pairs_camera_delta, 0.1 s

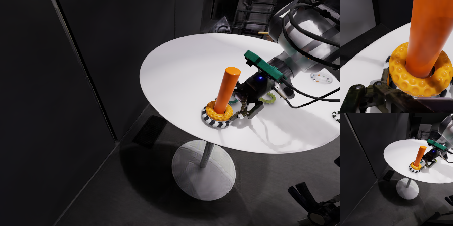R 180 -10 560, -77 59 24, -32 -69 65, 88. Camera 431, 0 -69 -73

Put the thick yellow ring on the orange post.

position x=+10 y=-6 z=-5 rotation rx=+0.0 ry=-0.3 rz=-0.4
